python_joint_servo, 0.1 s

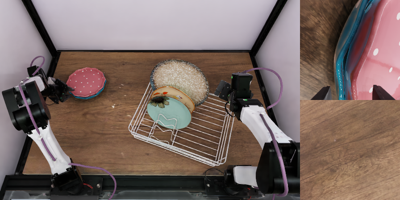R joints 0 73 44 -13 12 23, 365 -340 158, 72 -22 -66, -40 -90 -15, 88. L joints 25 119 78 -31 34 -33, 434 407 45, 46 -39 -79, 64 -48 61, 31. Camera -178 7 935, 54 1 -84, 0 -100 -1
right.servo_j([0.008, 1.277, 0.769, -0.225, 0.216, 0.394])
right.gripper.move(0.088)
left.servo_j([0.441, 2.074, 1.359, -0.548, 0.601, -0.568])
left.gripper.move(0.031)

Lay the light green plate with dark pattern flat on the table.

left.servo_j([0.469, 1.953, 1.445, -0.783, 0.589, -0.496])
left.gripper.move(0.032)
